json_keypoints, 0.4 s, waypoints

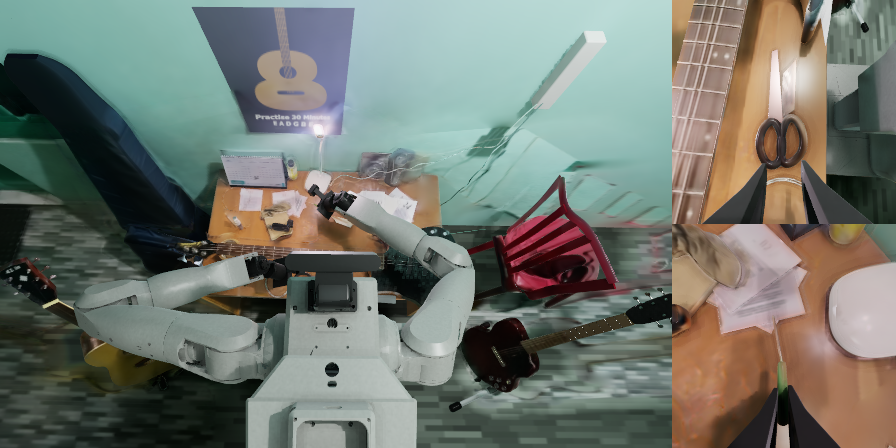R 587 51 58, 28 46 -84, 85 -53 -1, 8. L 276 134 111, 4 -54 -84, -100 -7 0, 26. Camera -29 4 1445, 36 -1 -93, 1 -100 2
{"right": {"points": [553.0, -4.6, 158.7, 575.3, 58.2, 57.9, 598.9, 43.4, 57.8]}, "left": {"points": [271.5, 199.1, 211.7, 252.7, 132.6, 110.8, 299.0, 135.8, 110.8]}}

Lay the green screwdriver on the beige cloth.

{"right": {"points": [552.7, 0.3, 168.3, 575.2, 62.0, 67.5, 592.7, 52.2, 67.3]}, "left": {"points": [269.8, 195.8, 212.2, 251.1, 129.6, 111.1, 298.2, 133.0, 111.2]}}
